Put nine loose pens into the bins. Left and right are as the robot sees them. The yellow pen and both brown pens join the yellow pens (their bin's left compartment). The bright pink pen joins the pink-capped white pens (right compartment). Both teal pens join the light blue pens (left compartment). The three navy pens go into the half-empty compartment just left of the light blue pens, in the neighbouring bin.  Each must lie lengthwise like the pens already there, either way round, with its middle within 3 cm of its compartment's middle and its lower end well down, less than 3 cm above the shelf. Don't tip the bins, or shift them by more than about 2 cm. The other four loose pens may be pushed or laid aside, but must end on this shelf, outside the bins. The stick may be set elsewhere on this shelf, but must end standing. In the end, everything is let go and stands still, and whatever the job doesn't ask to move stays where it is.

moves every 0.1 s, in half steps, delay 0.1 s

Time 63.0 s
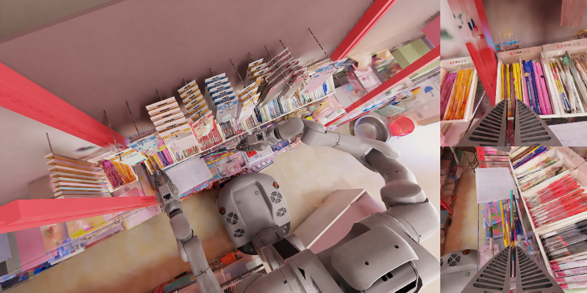C576 R525750309432573498485489598005e653693269 L420747277450541576587519546013e500686137

R566492506498542524496
R563490510499544526496
R563494512500544523496
R563498517500546521496
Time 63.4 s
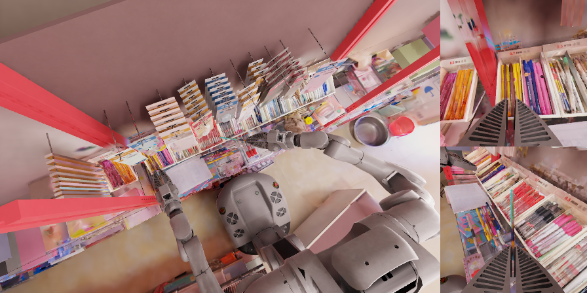C576 R536746315424561520514485598005e666694247 L420747277450541576587519546013e500686137

R561498530501548518496
R563500537505550516496
R564502551506552510496
R564506555507552508496
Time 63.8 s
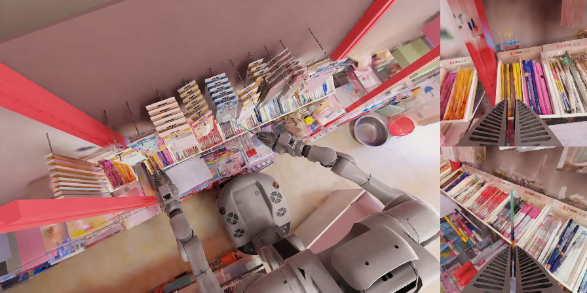C576 R550745325431551552552485584005e667694221 L420747277450541576587519546013e500686137

R563506558507552505496
R563510558507552505496
R564510562507554505496
R562512563507554505496
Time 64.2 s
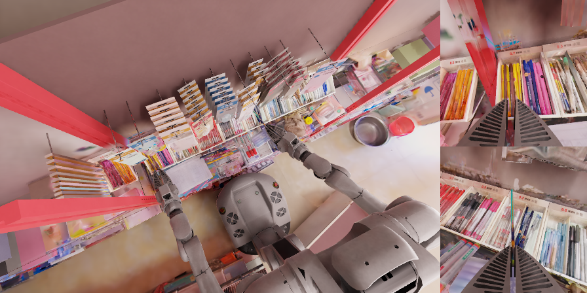C576 R564747337454545576579482559005e656696208 L420747277450541576587519546013e500686137

R553506560508548502496
R546500556508542502496
R533498546506532503496
R525498536505524504496
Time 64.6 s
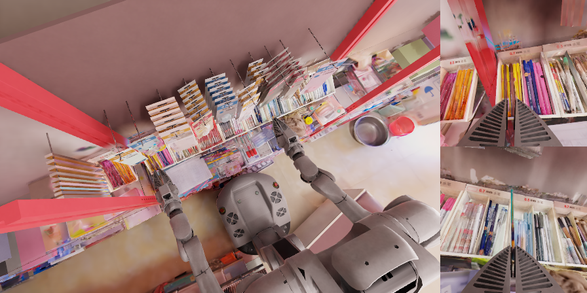C576 R574749347478541588593480532005e643700203 L420747277450541576587519546013e500686137

R512496521504514502496
R502494511
R497494506
R499494505
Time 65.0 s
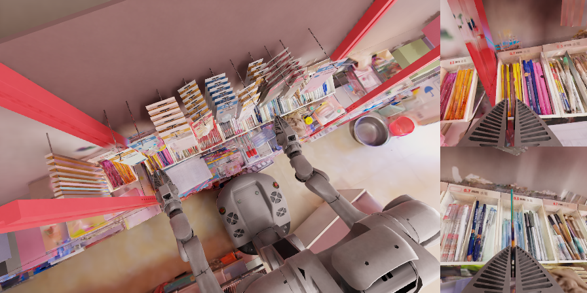C576 R575749349483540590594481527005e638701203 L420747277450541576587519546013e500686137

R499494505
R500496504
hold
hold
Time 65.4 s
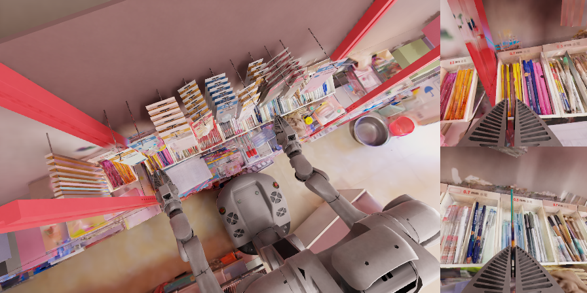C576 R575749350483539590594481526005e637701204 L420747277450541576587519546013e500686137

hold
R501518518499502503496
R499536535498504504496
R500532532
R500520523
R502510511
